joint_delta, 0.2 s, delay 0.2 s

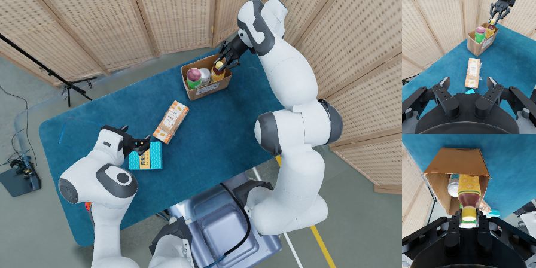R joints -14 37 -11 -82 45 94 10, 656 -343 213, -1 69 -73, -100 2 3, 29. L joints -3 -22 -8 -147 -54 147 34, 495 104 329, 41 -49 -77, -76 -65 0, 85. Camera 251 -37 1101, 17 -9 -98, -45 -89 0

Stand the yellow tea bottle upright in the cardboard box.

R504499501486498527473478 L500500500500500500500501
